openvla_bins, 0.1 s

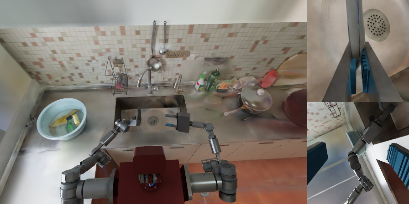R 104 136 1199, -94 -11 32, 7 87 49, 74. L -133 183 1431, 40 11 91, 91 -2 -40, 5. Camera 1413, 1 -56 -83

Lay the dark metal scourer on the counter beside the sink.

128 128 128 128 128 128 254 145 125 114 123 145 112 0
